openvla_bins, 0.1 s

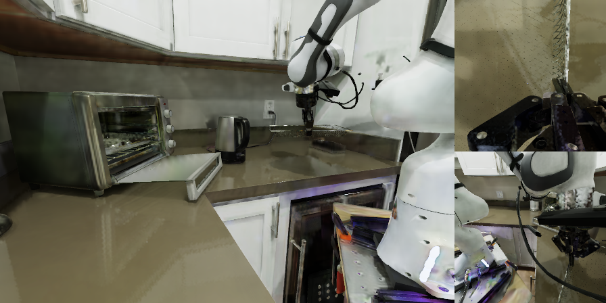R 324 -76 880, 24 86 46, -16 50 -85, 4. Camera 264, 1 -97 -23

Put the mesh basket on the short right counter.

128 139 131 128 128 128 1
